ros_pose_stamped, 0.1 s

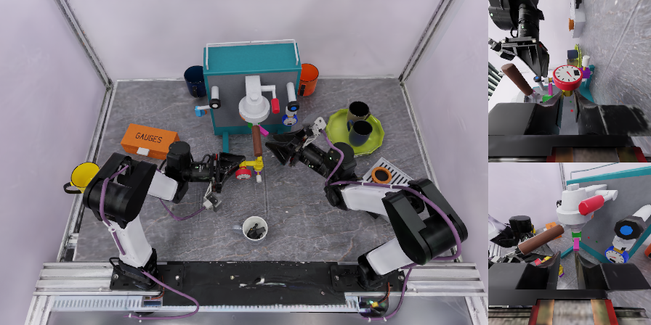R 331 -49 198, 59 80 10, 80 -58 -14, 30. L 306 45 121, 2 -99 -11, 3 11 -99, 20. Camera -162 11 952, 49 3 -87, 1 -100 -2
right_pose: {position: {x: 0.3312, y: -0.0487, z: 0.1984}, orientation: {x: -0.620, y: -0.257, z: -0.637, w: 0.380}}
right_gripper: {position: 0.0303}
left_pose: {position: {x: 0.3064, y: 0.0446, z: 0.1205}, orientation: {x: 0.003, y: 0.743, z: -0.668, w: 0.019}}
left_gripper: {position: 0.0197}

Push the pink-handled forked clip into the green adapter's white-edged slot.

right_pose: {position: {x: 0.3476, y: -0.0513, z: 0.1821}, orientation: {x: -0.615, y: -0.254, z: -0.671, w: 0.328}}
right_gripper: {position: 0.0300}
left_pose: {position: {x: 0.3467, y: 0.0518, z: 0.1233}, orientation: {x: 0.003, y: 0.725, z: -0.688, w: 0.013}}
left_gripper: {position: 0.0000}
